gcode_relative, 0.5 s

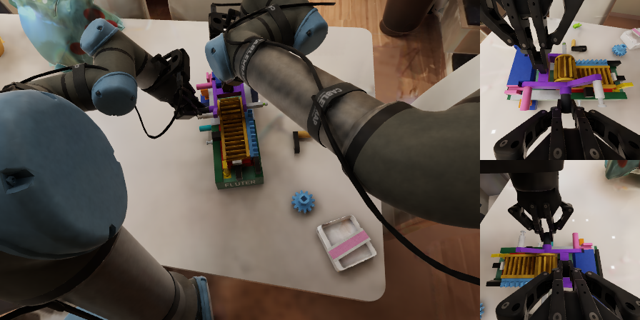R 616 184 154, -12 41 -90, 97 26 -1, 15. L 548 250 114, 12 -49 -87, -97 -26 1, 22. Camera 84 12 758, 45 15 -88, 16 -98 -8

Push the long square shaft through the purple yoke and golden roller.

T1 G91 G1 X0.0 Y0.0 Z0.0 A0.0 B0.0 C0.0 S33.7
T2 G91 G1 X0.2 Y0.2 Z0.3 A0.1 B-0.1 C0.0 S0.3
